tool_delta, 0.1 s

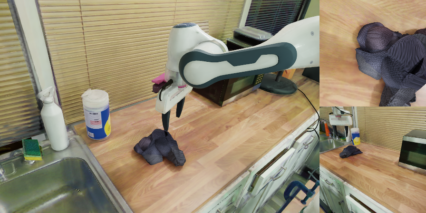R 78 469 621, 1 100 0, 54 -1 84, 90. Camera 674, 4 55 83, 100 -7 0

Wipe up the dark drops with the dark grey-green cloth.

R505498500501500500502
